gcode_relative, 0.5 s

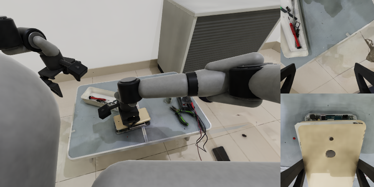R 398 116 38, -1 0 -100, 94 35 0, 71. L 434 328 194, -3 -8 -100, -93 38 0, 89. Base. Camera 63 60 543, 69 1 -72, 1 -100 0

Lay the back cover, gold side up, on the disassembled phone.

T1 G91 G1 X-0.2 Y-0.1 Z-14.6 A-0.2 B0.0 C-0.4 S64.4
T2 G91 G1 X0.0 Y0.0 Z0.0 A0.0 B0.0 C0.0 S89.9
